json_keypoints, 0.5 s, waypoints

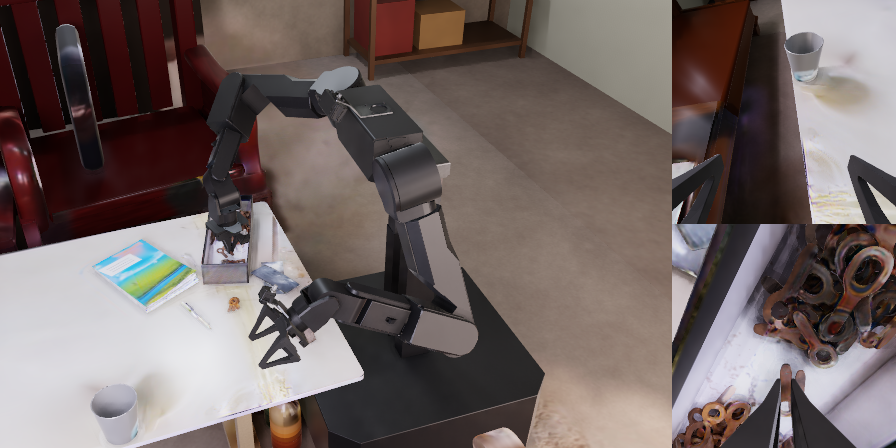R 426 -268 30, 0 0 -100, 95 30 0, 7. L 465 299 183, 85 7 -53, -1 -99 -15, 99. Base. Camera 651 1352 1214, -26 -78 -56, -95 31 0
{"right": {"points": [425.6, -268.1, 149.9, 412.8, -271.8, 29.9, 438.8, -263.5, 30.0]}, "left": {"points": [364.0, 290.8, 246.6, 464.7, 240.4, 174.1, 466.2, 358.0, 192.0]}, "base": [0.0, 0.0, 0.000]}

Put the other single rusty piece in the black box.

{"right": {"points": [424.4, -268.7, 147.9, 415.0, -271.1, 27.8, 436.7, -264.2, 28.1]}, "left": {"points": [364.0, 290.4, 246.4, 465.2, 240.3, 174.4, 466.2, 357.9, 192.3]}, "base": [0.0, 0.0, 0.001]}
